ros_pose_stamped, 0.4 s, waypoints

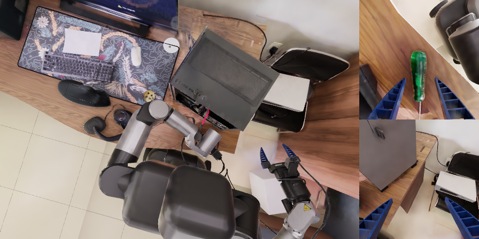R 247 -407 202, 75 33 -58, 42 -91 2, 102. L 194 -103 26, 1 -10 -100, -85 52 -6, 56. Camera 215 54 1076, 6 1 -100, 26 -96 0
right_pose: {position: {x: 0.2471, y: -0.4069, z: 0.2025}, orientation: {x: -0.866, y: -0.195, z: -0.451, w: 0.089}}
right_gripper: {position: 0.1022}
left_pose: {position: {x: 0.1942, y: -0.1034, z: 0.0260}, orientation: {x: 0.489, y: -0.871, z: 0.043, w: 0.021}}
left_gripper: {position: 0.0563}

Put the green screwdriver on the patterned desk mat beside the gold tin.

left_pose: {position: {x: 0.1976, y: -0.1012, z: 0.0145}, orientation: {x: 0.477, y: -0.877, z: 0.055, w: 0.010}}
left_gripper: {position: 0.0559}
